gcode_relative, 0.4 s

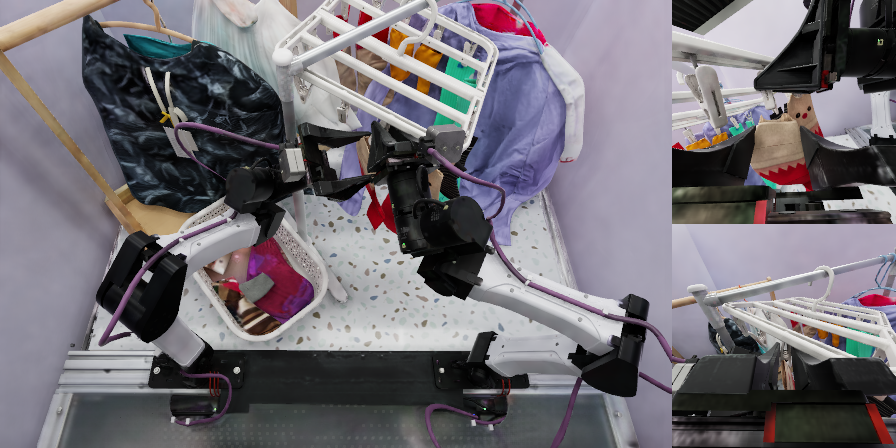R 277 -63 469, 92 18 35, 25 -95 -19, 16. L 280 -41 397, 3 -87 50, -92 -22 -33, 68. Camera -165 16 957, 49 -1 -87, 0 -100 1

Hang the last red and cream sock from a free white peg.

T1 G91 G1 X-0.5 Y-1.2 Z1.7 A0.8 B-0.6 C-0.1 S0.0
T2 G91 G1 X-1.3 Y-4.0 Z11.6 A0.0 B0.0 C0.0 S57.7
